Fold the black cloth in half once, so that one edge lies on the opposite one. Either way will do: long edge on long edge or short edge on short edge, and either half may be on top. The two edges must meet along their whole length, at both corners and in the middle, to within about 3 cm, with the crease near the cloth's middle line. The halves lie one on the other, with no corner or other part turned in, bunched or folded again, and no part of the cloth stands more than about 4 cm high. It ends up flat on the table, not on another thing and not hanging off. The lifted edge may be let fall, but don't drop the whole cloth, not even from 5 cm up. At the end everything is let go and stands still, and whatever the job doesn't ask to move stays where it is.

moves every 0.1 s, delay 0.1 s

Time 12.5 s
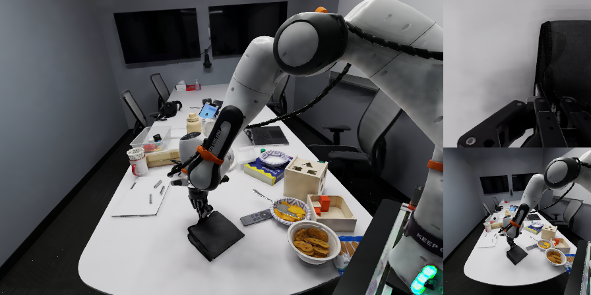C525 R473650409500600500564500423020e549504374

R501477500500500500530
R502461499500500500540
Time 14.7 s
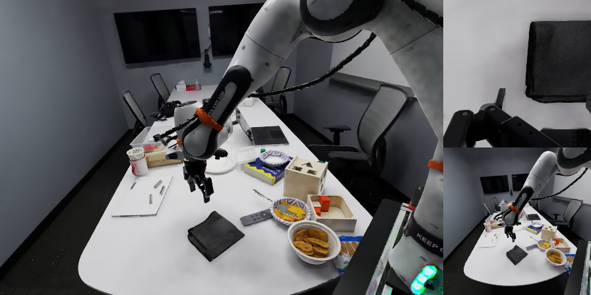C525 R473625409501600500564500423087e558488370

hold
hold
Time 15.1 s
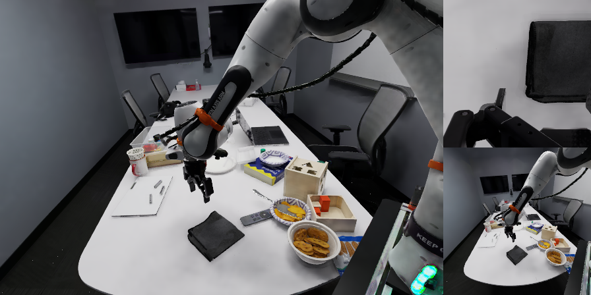C525 R473625409500600500564500423087e558488370

hold
hold
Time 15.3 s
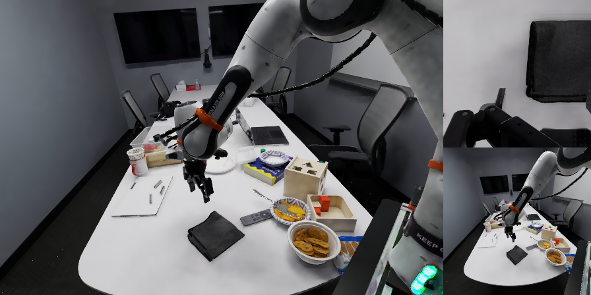C525 R473625409500600500564500423087e558488370

hold
hold
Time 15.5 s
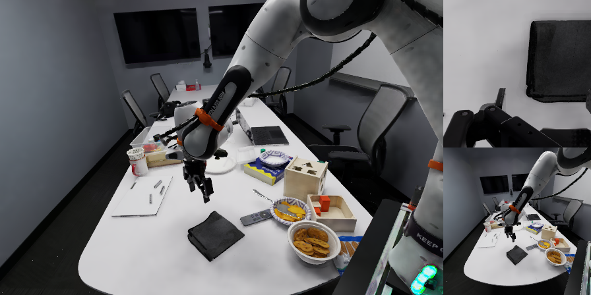C525 R473625409500600500564500423087e558488370

hold
hold
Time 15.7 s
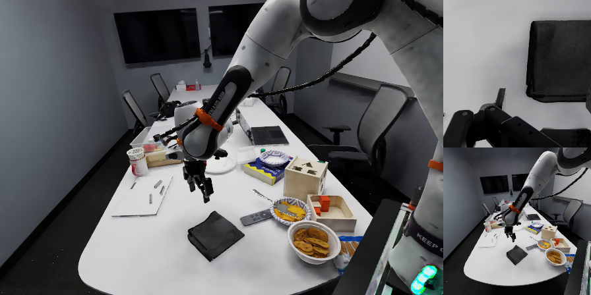C525 R473625409500600500564500423087e558488370

done
